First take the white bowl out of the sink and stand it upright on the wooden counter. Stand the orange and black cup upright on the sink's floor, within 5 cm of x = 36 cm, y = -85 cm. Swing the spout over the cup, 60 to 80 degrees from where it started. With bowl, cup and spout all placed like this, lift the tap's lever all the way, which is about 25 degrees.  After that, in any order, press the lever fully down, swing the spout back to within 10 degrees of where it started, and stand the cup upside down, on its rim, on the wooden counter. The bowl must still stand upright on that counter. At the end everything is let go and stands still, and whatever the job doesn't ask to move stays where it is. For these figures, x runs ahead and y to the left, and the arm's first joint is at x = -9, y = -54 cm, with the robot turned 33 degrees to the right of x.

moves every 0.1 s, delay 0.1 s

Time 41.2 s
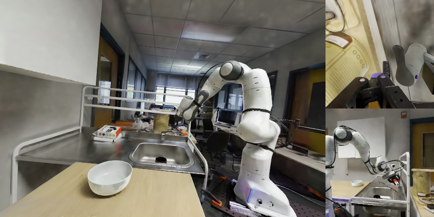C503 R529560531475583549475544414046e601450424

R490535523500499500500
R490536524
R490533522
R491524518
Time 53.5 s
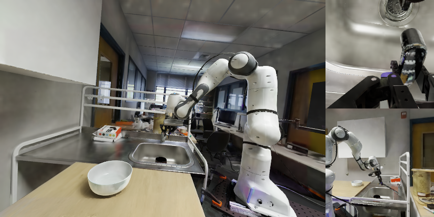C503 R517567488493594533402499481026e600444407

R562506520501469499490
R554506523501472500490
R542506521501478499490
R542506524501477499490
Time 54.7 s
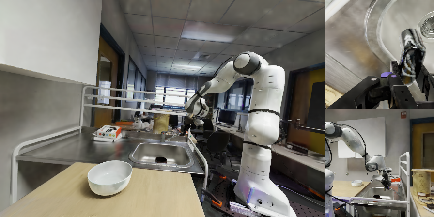C503 R551567509470593520442499419026e610443409

R526507537500476498490
R520507529500482498490
R515507522500486498490
R511507514500491498490
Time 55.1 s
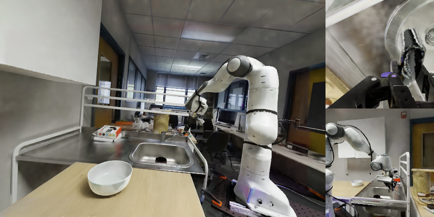C503 R556567516468593515457499410026e607444413

R509507509500494498490
R507507506499496498490
R506507504499497498490
R506507503
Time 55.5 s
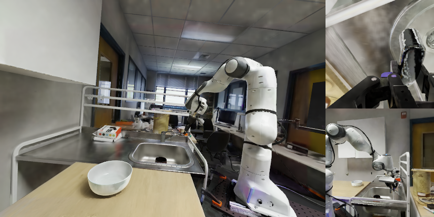C503 R557567519468594513461500408026e606445414

R506507503
R506507502
R506507502
R503504501500499499520
R500500500500500500520
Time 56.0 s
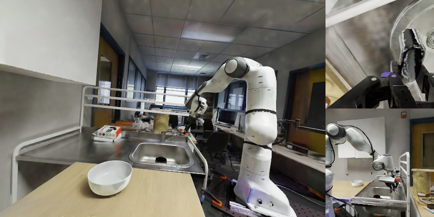C503 R557567519468594513461500408026e606445414

R503492498500500500520
R505485497500500500513
R504468489498506499500
R502453479495512498500
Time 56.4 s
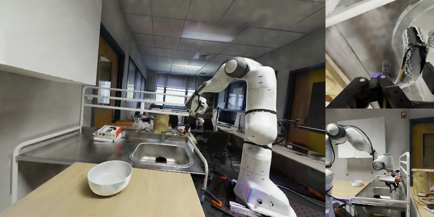C503 R558565520469594515459501409046e608444413

R485459468492522497500
R479470465491522499500
R466486460489527497500
R472499464490523497500
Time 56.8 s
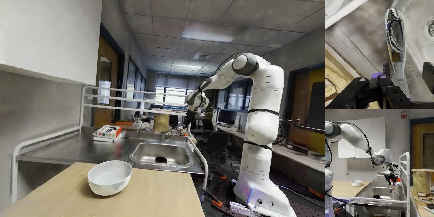C503 R553554517474595516443498418046e612443409

R466504462488529494500
R475503469490524495500
R467503467488531493500
R475502476491524494500
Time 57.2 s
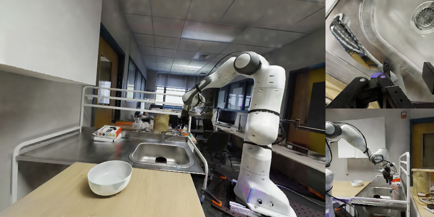C503 R543555508480597513423493437046e611443407

R465505472489531492500
R455510468486538490500
R448525464485542489500
R443539464486541489500
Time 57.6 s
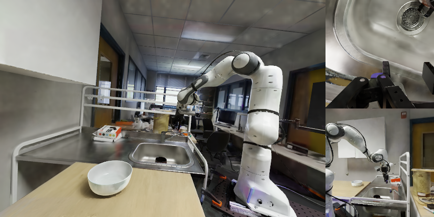C503 R532555499488599507406491467046e606444408

R451558469488534490500
R458571474490527491500
R469580480492519493500
R474583486494513496500
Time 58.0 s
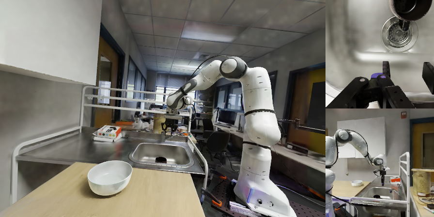C503 R517571489497600499400497500046e591449414

R479579490497508498500
R483573492498504499500
R487555494
R489538495
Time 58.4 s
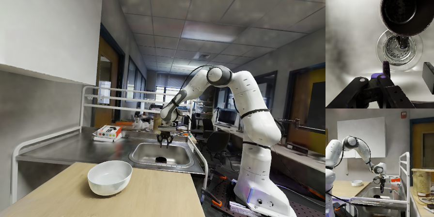C503 R511594486500600496400500508046e578458420

R492519497
R494507497
R496500497
R497498496
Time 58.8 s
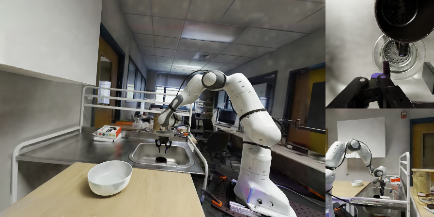C503 R510602486500600496400501509046e573462422

R498499495
R499499495
R499499495
R500499496
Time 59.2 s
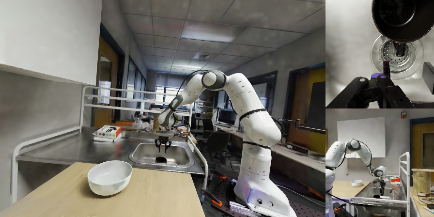C503 R509602486500600496400500509046e573462422

R501499497
R502499498
R502499499
R502499499
R502499499
R502499499
R502499499
R502499498
R502499498
R501499498
R501499498
R501499499
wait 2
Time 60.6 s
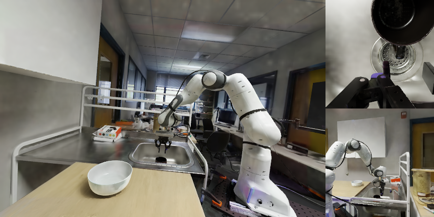C503 R509602485500600495400500509046e573462422

hold
R501505498
R502511496500499502500
R501525494500498503500
R500536495501498504500
R498539499502499503500
R497538503503500502500
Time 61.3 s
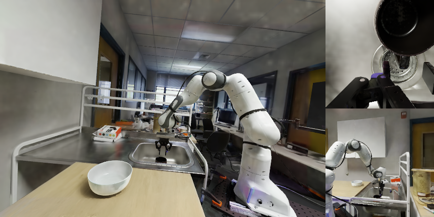C503 R510607482498600493400498508046e572463423

R496531506503500502500
R494525507503500502500
R494519508503500502500
R494516508
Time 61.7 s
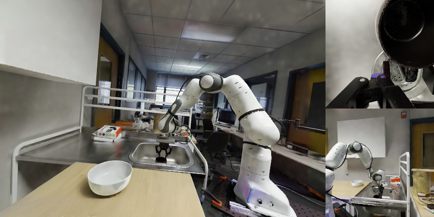C503 R511613481498600493400498508046e570466425

R494513508502500501460
R494511508502500501460
R494510507502500501460
R494511507502500501466
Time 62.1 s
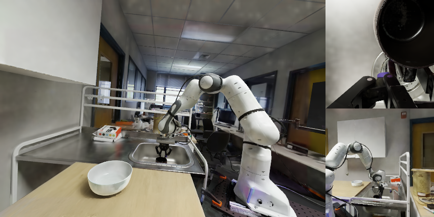C503 R511614481497600493400498508029e570467425

R494511507502500501476
R494510506502500501482
R494510506502500501482
R494510506502500501482
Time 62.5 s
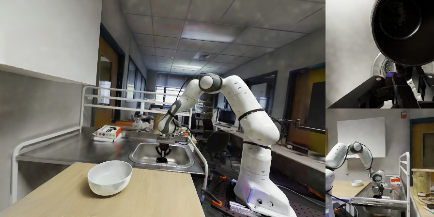C503 R510614481497600494400497508017e570467425

R494510506
R494510506
R495510506
R495510506
R495504506
R495497506
R495484506
R495470506
R495466506
R497463504
R500470501
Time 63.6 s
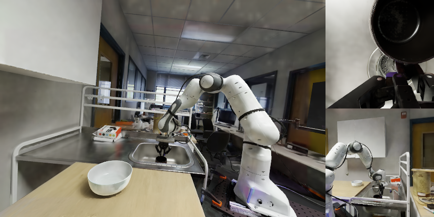C503 R509611483495600495400495508015e571466425

R503478500501500498486
R504484498501500497486
R505487498500500497486
R505488498
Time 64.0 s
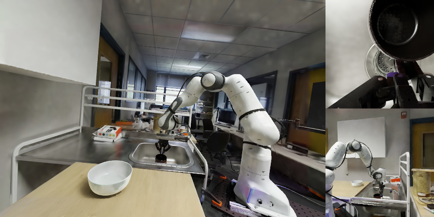C503 R508607483494600495400495507014e572464424

R504487499
R503488499
R501490499
R500494498
